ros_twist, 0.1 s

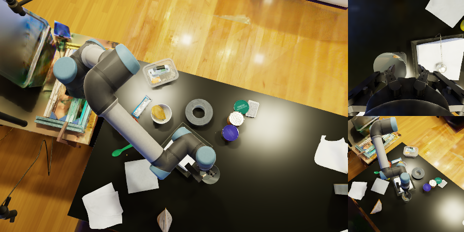R 742 -286 162, 9 -6 -99, -81 57 -11, 68. Camera 616 -389 1405, -5 25 -97, 97 22 0

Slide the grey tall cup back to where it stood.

twist: {linear: {x: -0.002, y: -0.001, z: -0.007}, angular: {x: 0.00, y: 0.00, z: 0.00}}
gripper: {position: 0.027}
